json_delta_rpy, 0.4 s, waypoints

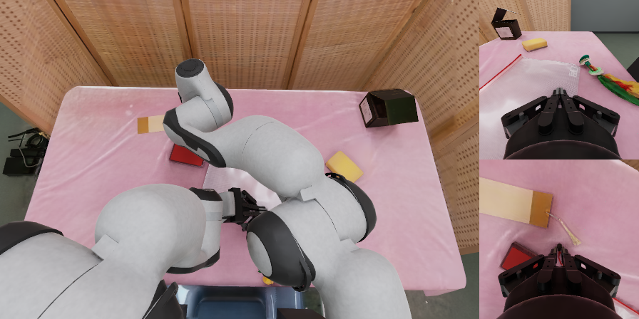R 664 116 30, -1 0 -100, 40 -91 0, 9. L 390 -86 24, 10 -82 -56, -99 -12 -1, 1. Camera 233 -13 862, 37 0 -93, 3 -100 1

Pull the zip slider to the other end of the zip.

{"right": {"position": {"x": 0.6, "y": 2.4, "z": -0.2}, "rotation": {"roll": -0.1, "pitch": 0.1, "yaw": -0.1}, "grip": 0.00}, "left": {"position": {"x": -1.9, "y": 3.7, "z": -10.8}, "rotation": {"roll": 1.3, "pitch": 0.4, "yaw": -0.1}, "grip": 0.00}}
